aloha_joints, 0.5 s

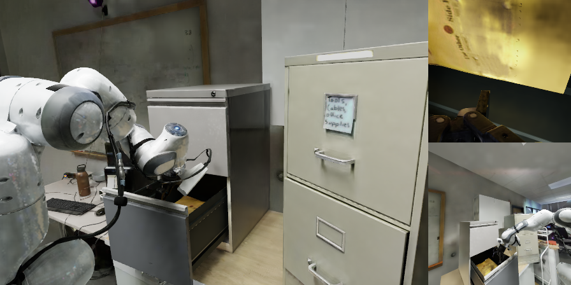R joints 81 -10 -70 -135 27 151 -106, 562 155 289, 29 44 -85, -95 0 -32, 87. Camera -174 -560 735, 81 54 -23, 55 -83 -5
[1.414, -0.182, -1.218, -2.352, 0.475, 2.629, -1.856, 0.99]

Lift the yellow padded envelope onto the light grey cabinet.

[1.506, 0.106, -1.287, -2.347, 0.835, 2.611, -2.123, 1.00]
